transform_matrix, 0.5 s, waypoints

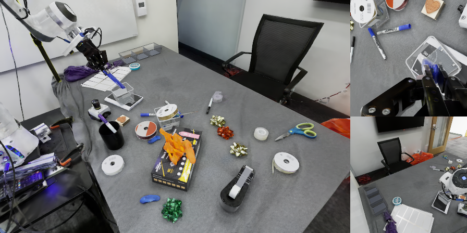R 446 140 193, 23 -57 -79, -63 53 -56, 14. Camera 255 -751 616, 41 63 -66, 81 -59 -5
matrix: -0.741 -0.632 0.229 0.446 -0.629 0.533 -0.566 0.140 0.235 -0.563 -0.792 0.193; gripper: 0.014

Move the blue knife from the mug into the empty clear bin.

matrix: -0.742 -0.634 0.219 0.449 -0.629 0.545 -0.554 0.141 0.231 -0.549 -0.803 0.127; gripper: 0.000
